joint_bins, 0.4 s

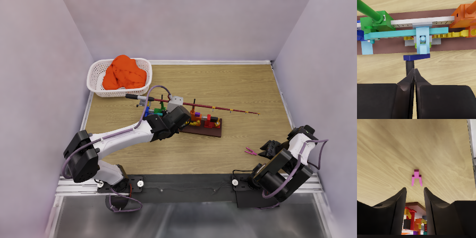R joints -48 62 33 -62 -9 72, 130 -358 52, 10 12 -99, -87 50 -3, 28. L joints -57 80 58 -34 -32 -34, 241 70 137, 70 -11 -70, -20 -98 -5, 0. Camera -183 49 938, 49 -1 -87, -1 -100 1

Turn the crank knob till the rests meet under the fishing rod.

128 128 128 128 128 128 84 117 114 100 151 111 127 0
